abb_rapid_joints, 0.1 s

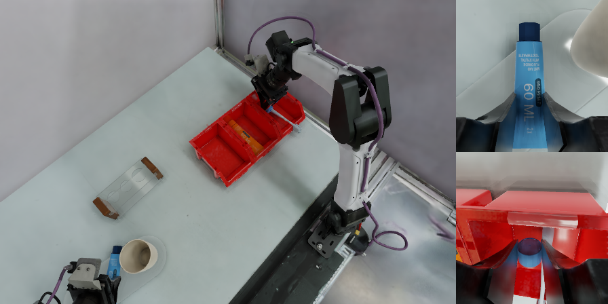R joints -26 123 98 -52 -17 -17, 408 -455 50, 32 16 -93, -7 -98 -20, 28. L joints 1 95 46 -7 35 38, 352 236 34, 48 -57 -67, -75 -66 3, 29. Camera 153 -18 764, 29 -28 -91, -72 -70 -1
T_ROB_R: MoveAbsJ [-25.6,122.9,98.0,-52.0,-16.6,-17.2], vmax, fine, tool0;
T_ROB_R: g_MoveTo 27.7;
T_ROB_L: MoveAbsJ [0.9,95.1,45.5,-6.7,35.1,38.0], vmax, fine, tool0;
T_ROB_L: g_MoveTo 28.9;

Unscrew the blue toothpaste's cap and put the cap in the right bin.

T_ROB_R: MoveAbsJ [-25.3,123.1,97.4,-50.2,-17.7,-17.3], vmax, fine, tool0;
T_ROB_R: g_MoveTo 0.0;
T_ROB_L: MoveAbsJ [1.1,95.9,44.5,-5.5,33.7,38.4], vmax, fine, tool0;
T_ROB_L: g_MoveTo 0.0;
